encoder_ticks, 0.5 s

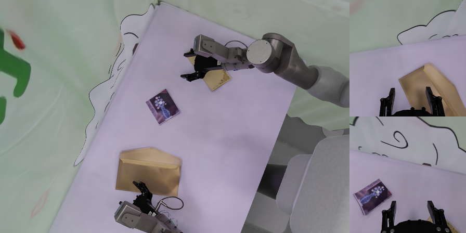R joints -4 18 -1 -121 8 62 12, 472 -213 113, 75 21 -63, 27 -96 0, 65. L joints 4 25 6 -124 -42 64 22, 466 230 115, 75 -14 -65, -17 -99 2, 64. Camera 390 68 939, 6 -13 -99, -91 -40 0
1997,2257,2031,668,2134,2752,2190,65,2093,2335,2117,636,1567,2777,2293,64

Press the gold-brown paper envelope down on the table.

2255,2433,1761,847,2146,2771,2418,40,1935,2434,2252,732,1066,2823,2665,37
